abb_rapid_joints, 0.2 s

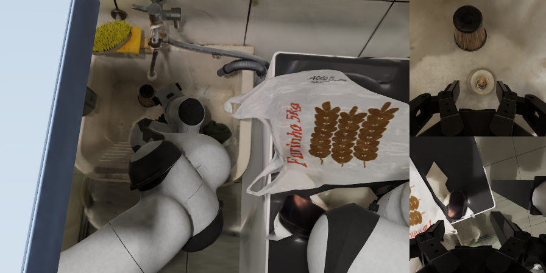R joints 0 -39 -1 -153 -1 112 44, 329 -230 648, -3 0 -100, -100 -1 3, 85. L joints -31 93 28 -83 -44 175 -90, 618 292 62, 24 35 -91, 83 -56 0, 54. Camera 154 -11 1405, 31 12 -94, 36 -93 0
T_ROB_R: MoveAbsJ [0.1,-39.4,-1.1,-153.1,-0.5,111.9,44.1], vmax, fine, tool0;
T_ROB_R: g_MoveTo 85.0;
T_ROB_L: MoveAbsJ [-31.0,92.6,28.2,-83.0,-43.9,175.4,-89.9], vmax, fine, tool0;
T_ROB_L: g_MoveTo 53.9;

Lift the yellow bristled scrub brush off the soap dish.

T_ROB_L: MoveAbsJ [-40.4,81.9,30.4,-101.1,-46.5,178.3,-93.4], vmax, fine, tool0;
T_ROB_L: g_MoveTo 84.7;
